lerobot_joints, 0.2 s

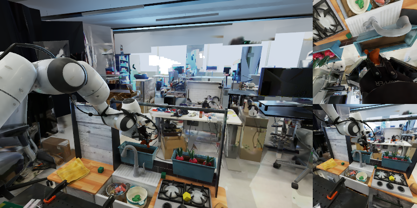R joints 3 47 -9 -96 13 167 -3, 774 -75 342, 42 -6 -91, 19 98 2, 37. Camera -38 -477 840, 90 36 -26, 37 -93 0
{"j1.pos": 3.2, "j2.pos": 46.7, "j3.pos": -8.7, "j4.pos": -96.0, "j5.pos": 13.3, "j6.pos": 167.4, "j7.pos": -2.8, "grip.pos": 41}

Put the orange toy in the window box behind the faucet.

{"j1.pos": 3.1, "j2.pos": 48.8, "j3.pos": -8.6, "j4.pos": -93.8, "j5.pos": 13.3, "j6.pos": 167.3, "j7.pos": -2.6, "grip.pos": 0}
